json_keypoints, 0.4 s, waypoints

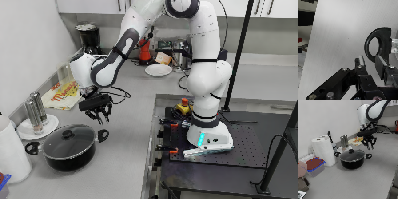R 476 42 175, -23 0 -97, 92 31 -22, 24. Camera 181 862 844, 8 -84 -54, -100 -9 0
{"arm": {"points": [503.6, 42.0, 291.9, 455.6, 34.9, 179.9, 496.5, 48.8, 170.3]}}

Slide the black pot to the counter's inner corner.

{"arm": {"points": [490.6, 50.1, 230.1, 444.4, 43.3, 117.4, 484.6, 57.0, 108.5]}}
